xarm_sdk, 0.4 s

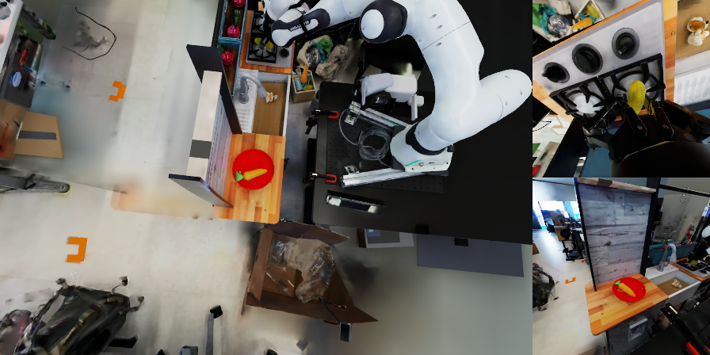R 611 -487 51, 26 -7 -96, 30 95 1, 40. Camera 507 392 1144, 1 -21 -98, -99 -13 2
arm.set_servo_cartesian([610.8, -486.6, 51.5, 179.4, 15.5, 162.1])
arm.set_gripper_position(393)

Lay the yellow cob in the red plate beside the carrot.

arm.set_servo_cartesian([612.0, -485.8, 63.3, 179.8, 15.6, 162.4])
arm.set_gripper_position(0)
